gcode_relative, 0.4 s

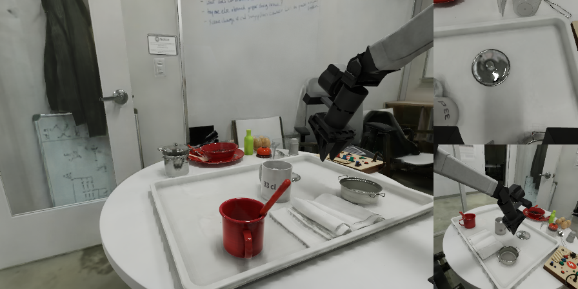R 437 -84 113, 51 -10 -85, -22 -98 -1, 29. Camera 51 482 316, 85 -46 -25, -49 -87 -3

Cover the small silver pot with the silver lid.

G91 G1 X51.7 Y6.4 Z-6.4 A-0.1 B0.7 C2.0 S34.7
